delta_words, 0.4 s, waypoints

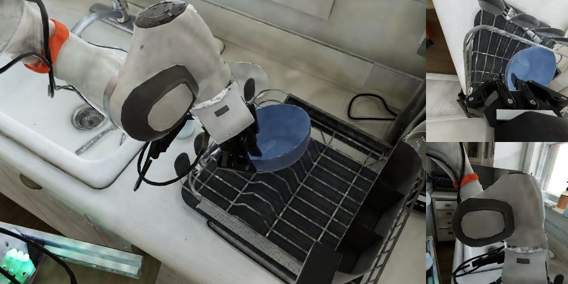R 72 610 370, 40 91 -7, 33 -8 94, 31. Camera 756, 0 83 56, 100 0 0

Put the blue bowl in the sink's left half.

R right 13 down 22 away 3 ccw 1 tipright 1 close 31
